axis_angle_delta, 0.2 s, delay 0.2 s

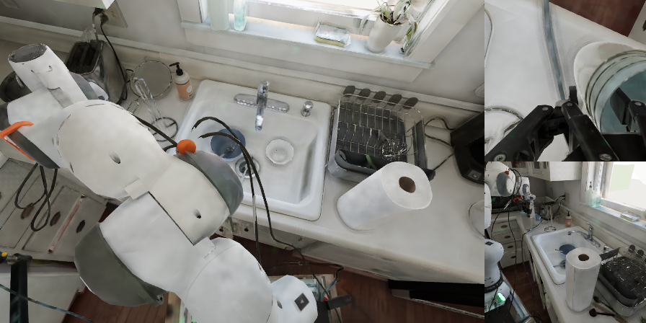R 512 483 163, -2 11 -99, -8 99 11, 36. Camera 103 36 809, 45 -3 -89, -4 -100 1

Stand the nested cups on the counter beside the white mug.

position: -0.2 -0.3 0.5; rotation: 0.25 0.97 -0.05 0.9; gripper: 0.0
